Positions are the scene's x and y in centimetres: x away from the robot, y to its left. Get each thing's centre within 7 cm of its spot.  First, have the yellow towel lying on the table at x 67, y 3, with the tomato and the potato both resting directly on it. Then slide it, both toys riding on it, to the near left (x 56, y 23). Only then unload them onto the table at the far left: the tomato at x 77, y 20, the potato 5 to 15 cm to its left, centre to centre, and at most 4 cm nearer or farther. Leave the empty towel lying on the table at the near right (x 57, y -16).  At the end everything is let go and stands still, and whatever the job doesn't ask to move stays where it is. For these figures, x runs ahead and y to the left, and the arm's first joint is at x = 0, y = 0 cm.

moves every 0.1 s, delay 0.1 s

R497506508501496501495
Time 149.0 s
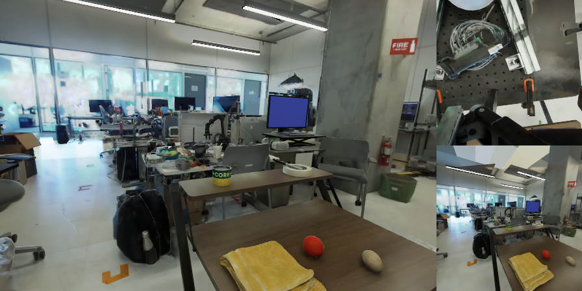C511 R604511287499596472407489465089e666409211

R493511516502492502495
R486523532503484504500
R481533544504477505500
R477540555504472506500
R474544562503469506500
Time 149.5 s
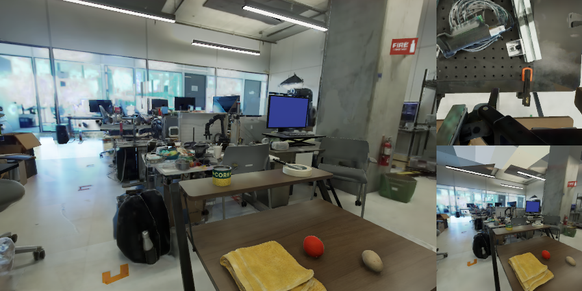C511 R600518297498598478416486448084e661406220

R473546566503468505500
R472548568504467505500
R471549569504467504500
R470549569504466504500
R470549569504466503500
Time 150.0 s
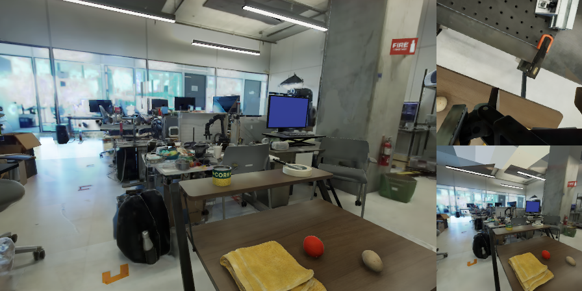C511 R591533316498599483440485421084e648401244

R470549570505466503500
R470549570505466503500
R471549570506466503500
R471549570506466502500
R472549571506466502500
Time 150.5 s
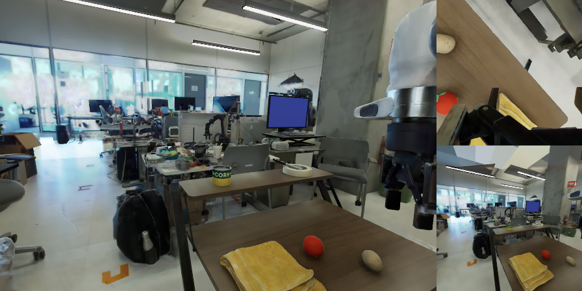C511 R580551340499599490482490402084e630409272

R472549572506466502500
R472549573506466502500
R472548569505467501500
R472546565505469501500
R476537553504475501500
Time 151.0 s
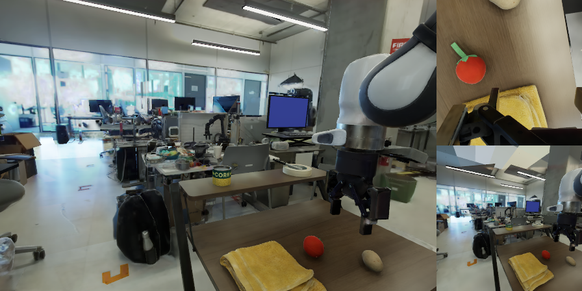C511 R571567362501600496523496403084e620422290

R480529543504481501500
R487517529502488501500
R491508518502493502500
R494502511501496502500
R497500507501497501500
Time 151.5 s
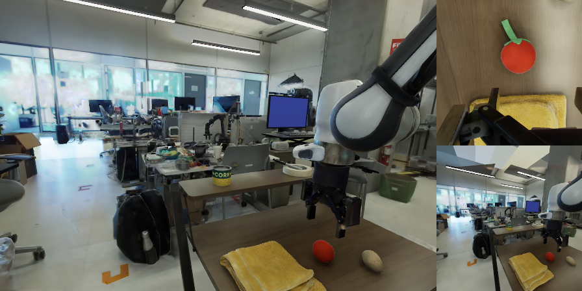C511 R566574372501600499536499407084e616432298

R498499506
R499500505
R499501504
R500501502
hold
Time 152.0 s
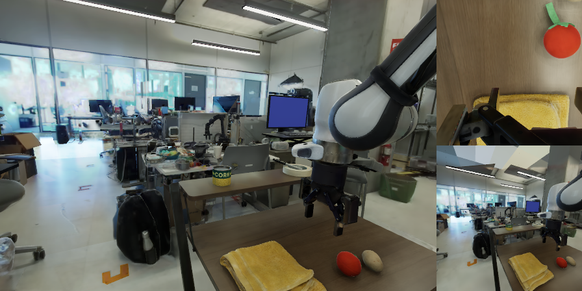C511 R566574373500600499538499408084e616432299

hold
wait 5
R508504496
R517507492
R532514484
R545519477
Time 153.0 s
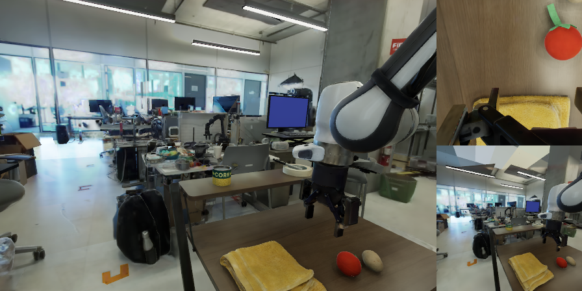C511 R568576372500600500538500408084e617433300

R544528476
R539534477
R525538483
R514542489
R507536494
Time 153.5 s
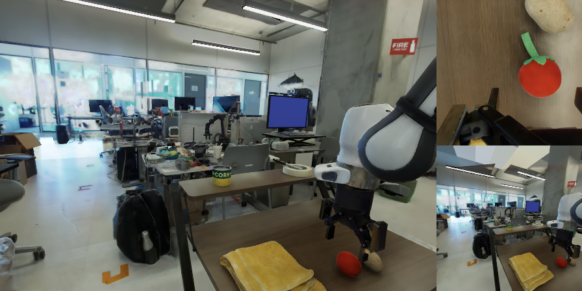C511 R579589366499600499538499408084e620435303

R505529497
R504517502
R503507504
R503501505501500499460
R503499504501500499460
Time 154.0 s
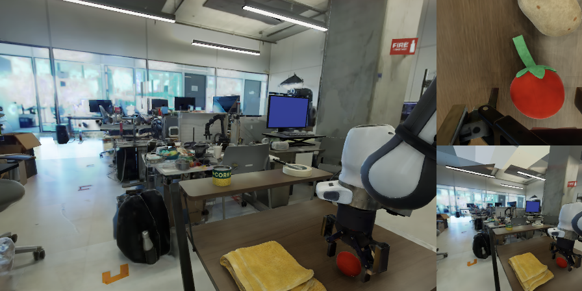C511 R580596365499600499539499408082e618440306

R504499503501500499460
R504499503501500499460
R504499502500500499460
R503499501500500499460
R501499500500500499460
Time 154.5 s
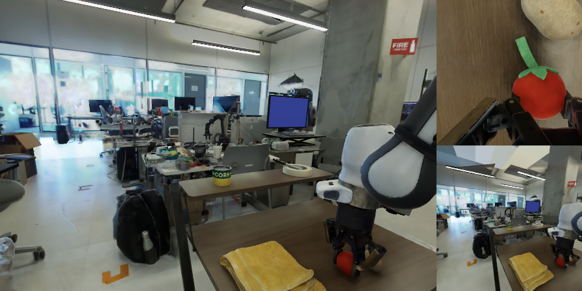C511 R581596366499600500538500408043e618441306

R500500499500500499460
R500499499500500499460
R500499499
hold
hold
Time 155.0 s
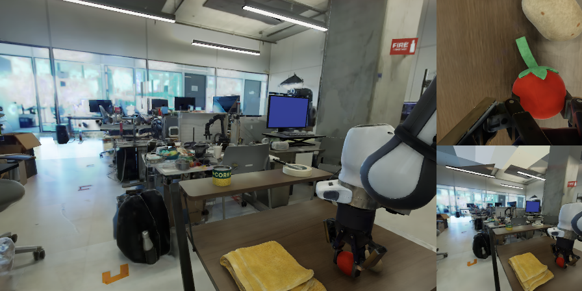C511 R581596366500600500539500408043e618440305

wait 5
R500487499
R500475499
R494456498499503500490
R489441497499505500490
R472445493499512501490
R457455489499518501490
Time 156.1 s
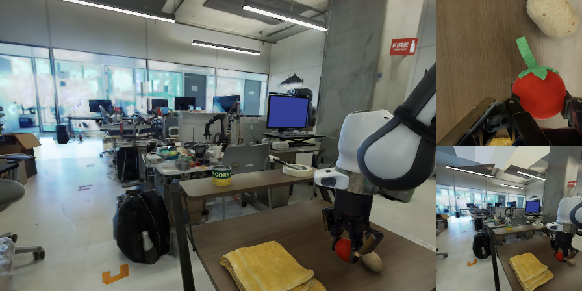C511 R578584369501600500535500406043e617435301

R441473485499525501490
R430489485499530501490
R425498490499533501490
R423504495499534501490
R427512500499533500490
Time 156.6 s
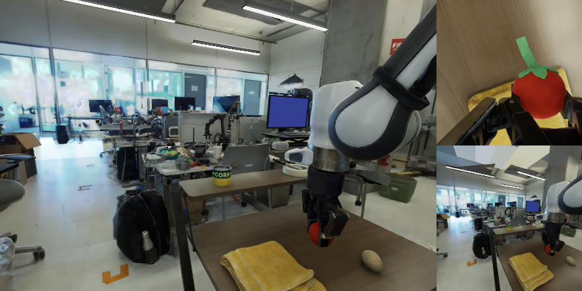C511 R554575363500600500500500400043e609433294

R432519503499531500490
R449533505499524500490
R464543506499517500490
R481544507499510500490
R491541507499506500490
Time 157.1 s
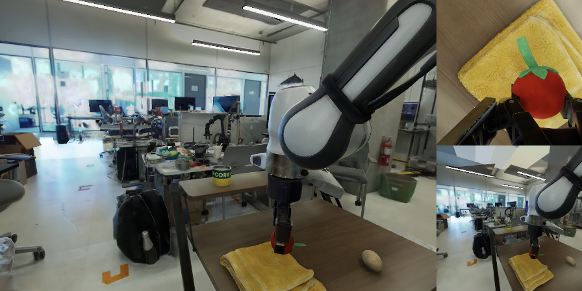C511 R536582362501600500473500404043e599442293

R495528507500504501490
R495517506
R494509505
R494505504
R494505503
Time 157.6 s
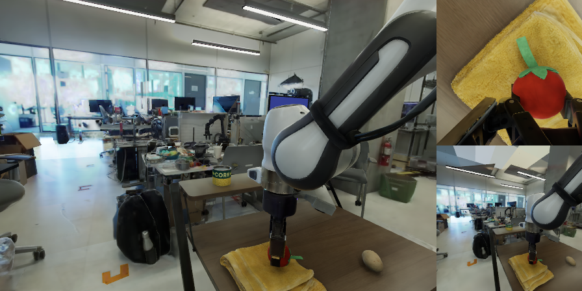C511 R535588363502600500471500404043e596448295

R496506502
R498506501
R499504501
hold
hold
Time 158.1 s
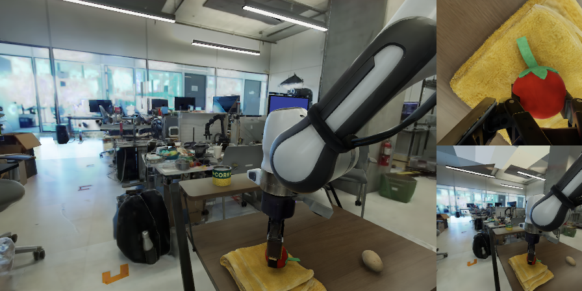C511 R534589363500600500469500405043e596450296

hold
hold
hold
hold
hold
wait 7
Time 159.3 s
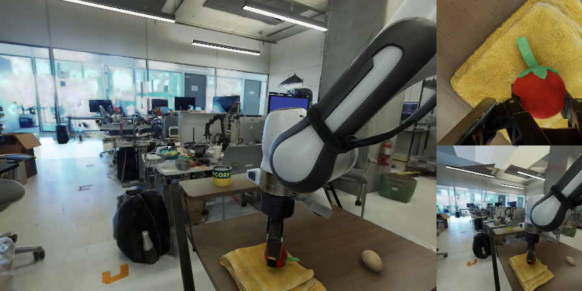C511 R534589364500600500470500405043e596450296

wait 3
R501499499499500500529
R501499499499500500529
R501499499499500500529
R501499499500500500520
R501499499500500500510
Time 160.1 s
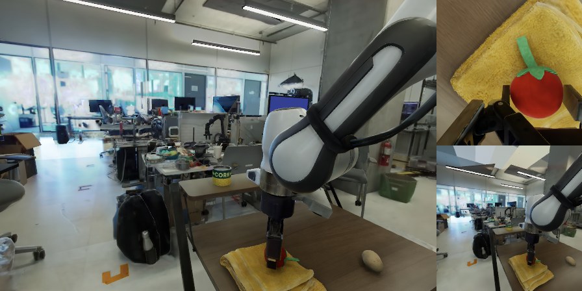C511 R534589364500600500470500405071e596450296

hold
hold
hold
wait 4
R497507500
R492515501
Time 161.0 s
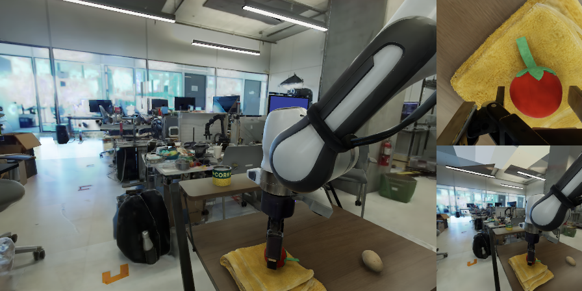C511 R534589364500600500470500405072e596450296

R491521501
R490527502
R490525503
R488520506
R488515507
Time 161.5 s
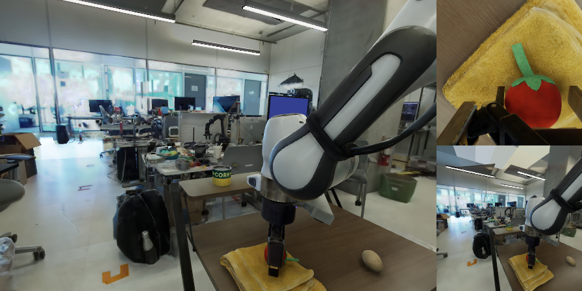C511 R535593362501600499470499405072e595452296

R487511508
R488510508
R488510507
R489509507
R492508505
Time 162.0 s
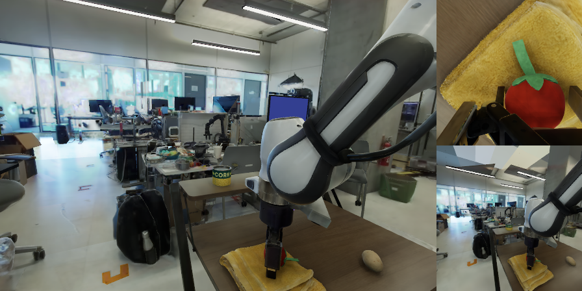C511 R533595363500600499471499404072e594454297

R495505504
R498504502
R500504500
R501504500
R501503499
